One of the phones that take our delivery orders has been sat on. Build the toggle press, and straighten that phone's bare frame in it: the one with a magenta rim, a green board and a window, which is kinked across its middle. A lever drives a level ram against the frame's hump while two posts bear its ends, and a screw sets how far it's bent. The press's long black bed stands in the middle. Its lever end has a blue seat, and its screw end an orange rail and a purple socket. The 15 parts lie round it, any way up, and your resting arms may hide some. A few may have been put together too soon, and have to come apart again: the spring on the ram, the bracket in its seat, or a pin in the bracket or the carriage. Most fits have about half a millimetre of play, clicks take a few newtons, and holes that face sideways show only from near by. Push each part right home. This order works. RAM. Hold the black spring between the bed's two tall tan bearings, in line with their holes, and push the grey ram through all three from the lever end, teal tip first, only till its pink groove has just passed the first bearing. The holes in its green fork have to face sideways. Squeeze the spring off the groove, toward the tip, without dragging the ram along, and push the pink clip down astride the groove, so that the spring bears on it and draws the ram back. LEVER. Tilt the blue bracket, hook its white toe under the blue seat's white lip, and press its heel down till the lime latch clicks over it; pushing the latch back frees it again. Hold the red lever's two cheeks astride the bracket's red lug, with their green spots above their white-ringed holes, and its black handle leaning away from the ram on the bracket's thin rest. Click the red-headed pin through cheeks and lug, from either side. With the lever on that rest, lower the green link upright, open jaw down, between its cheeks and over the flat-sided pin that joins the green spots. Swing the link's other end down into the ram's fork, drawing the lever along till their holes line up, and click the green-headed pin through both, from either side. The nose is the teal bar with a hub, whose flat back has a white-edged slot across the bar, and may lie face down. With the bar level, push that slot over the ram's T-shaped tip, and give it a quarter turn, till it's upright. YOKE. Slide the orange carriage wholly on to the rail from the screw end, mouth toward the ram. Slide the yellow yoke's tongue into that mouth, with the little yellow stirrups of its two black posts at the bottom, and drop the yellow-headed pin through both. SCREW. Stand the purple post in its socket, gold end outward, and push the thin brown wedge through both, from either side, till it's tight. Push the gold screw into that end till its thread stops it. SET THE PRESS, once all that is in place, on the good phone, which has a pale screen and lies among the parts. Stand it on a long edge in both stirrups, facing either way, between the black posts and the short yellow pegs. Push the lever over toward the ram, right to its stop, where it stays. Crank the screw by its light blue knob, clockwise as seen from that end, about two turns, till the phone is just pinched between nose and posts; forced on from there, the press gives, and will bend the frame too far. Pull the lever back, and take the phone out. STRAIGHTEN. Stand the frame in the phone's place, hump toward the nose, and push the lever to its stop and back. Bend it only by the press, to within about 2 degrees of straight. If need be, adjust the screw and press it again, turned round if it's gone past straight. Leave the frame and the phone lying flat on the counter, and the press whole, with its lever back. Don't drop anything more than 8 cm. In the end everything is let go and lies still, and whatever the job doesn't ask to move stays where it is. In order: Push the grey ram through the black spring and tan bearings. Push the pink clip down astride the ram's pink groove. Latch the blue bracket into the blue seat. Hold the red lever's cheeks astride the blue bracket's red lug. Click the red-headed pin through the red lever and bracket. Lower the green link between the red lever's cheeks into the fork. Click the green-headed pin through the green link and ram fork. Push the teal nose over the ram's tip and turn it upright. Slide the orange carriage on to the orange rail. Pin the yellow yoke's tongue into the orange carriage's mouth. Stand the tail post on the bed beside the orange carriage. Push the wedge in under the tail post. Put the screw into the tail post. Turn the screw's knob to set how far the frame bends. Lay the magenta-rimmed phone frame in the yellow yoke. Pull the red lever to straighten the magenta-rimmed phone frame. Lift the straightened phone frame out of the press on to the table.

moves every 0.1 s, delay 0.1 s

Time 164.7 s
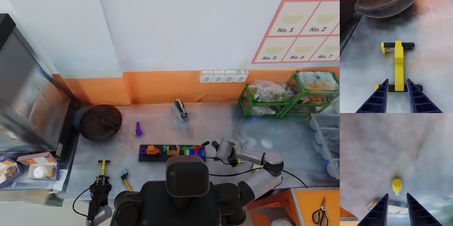C559 R612823355544590502496499600031e620728317 L389819329477545586595528510031e431755215

R501504500 L500504503
R502504499 L499503504
R502505499 L499504504
R502506499 L498504505
R502505500 L499504505
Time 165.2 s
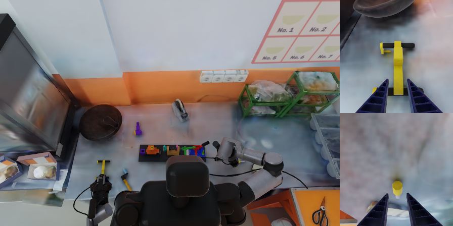C559 R613825355543590502497500600031e620729317 L389821330478546586595528510031e431758216

R502505500 L499504505
R502505500500499501500 L498504504e495503503
R501506499 L498504504e495502503
R502504499 L499502504
R502504499 L500502504
